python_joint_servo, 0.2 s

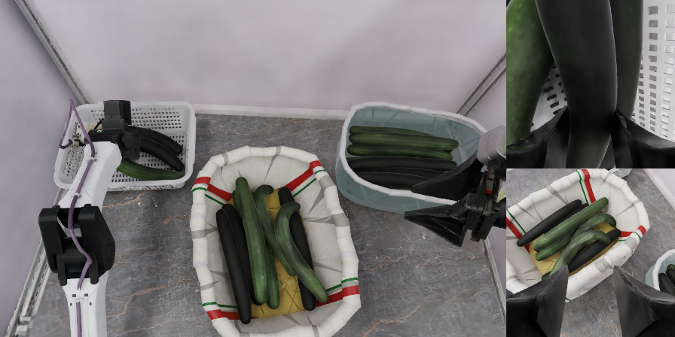R joints -15 86 118 -90 -68 -56, 280 -227 416, 42 85 -32, 89 -45 -2, 45. L joints 2 147 130 -38 -19 -79, 625 356 41, 51 34 -79, 86 -13 49, 37. Camera 70 20 888, 49 -1 -87, 0 -100 1
right.servo_j([-0.261, 1.508, 2.051, -1.570, -1.183, -0.972])
right.gripper.move(0.045)
left.servo_j([0.042, 2.569, 2.265, -0.671, -0.334, -1.380])
left.gripper.move(0.037)

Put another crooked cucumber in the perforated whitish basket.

left.servo_j([0.039, 2.586, 2.238, -0.653, -0.370, -1.401])
left.gripper.move(0.050)
